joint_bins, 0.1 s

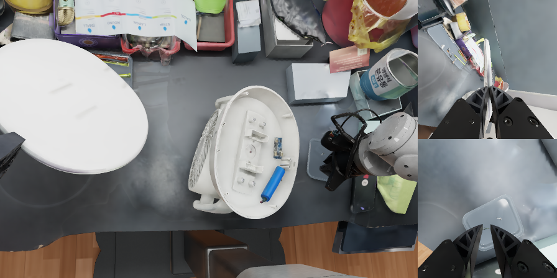R joints 6 -47 -67 -119 100 27 -26, 220 -219 21, 1 0 -100, 78 -63 0, 16. L joints 168 -66 -157 -130 -141 56 6, 225 347 317, 76 -48 -44, 31 -33 89, 8. Camera 152 196 712, 19 -18 -97, -3 -98 18

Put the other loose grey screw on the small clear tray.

133 130 127 124 129 130 127 72 128 128 128 128 128 128 128 0
